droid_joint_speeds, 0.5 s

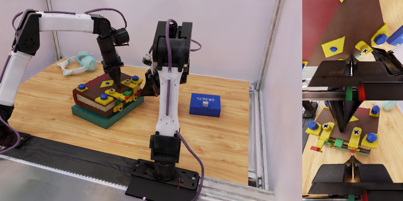R joints 7 100 57 -22 -67 -64, 323 -121 96, 5 93 -36, 100 -5 1, 0. L joints -42 122 112 -69 4 -71, 298 -30 127, 9 -19 -98, 46 -86 21, 0. Camera -556 -440 623, 81 26 -52, 30 -95 0

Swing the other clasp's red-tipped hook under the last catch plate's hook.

[0.08, -0.50, -0.07, -0.05, 0.13, 0.45, 1.00, 0.00, 0.00, 0.00, 0.00, 0.00, 0.00, 1.00]
